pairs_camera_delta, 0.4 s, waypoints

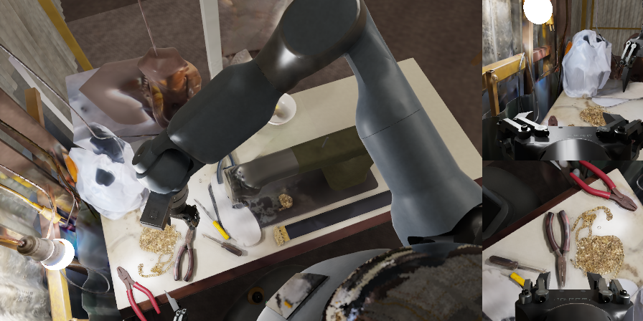R -151 166 849, -4 53 85, -97 -21 9, 56. L -218 325 760, -55 -59 59, 82 -53 23, 103. Camera 939, 0 -40 -92

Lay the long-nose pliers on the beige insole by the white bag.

R: position x=+4 y=+49 z=+18 rotation rx=+0.5 ry=-1.8 rz=-4.1 grip=+1
